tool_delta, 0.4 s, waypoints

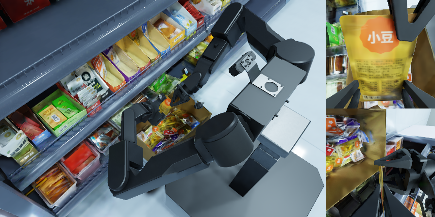R 44 943 661, -68 62 -39, -46 -78 -43, 5. L -16 993 646, 47 75 47, 64 7 -76, 58. Camera 1455, 0 83 56, 100 0 0

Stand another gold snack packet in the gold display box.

R500500500500500500499 L500500500500500500495
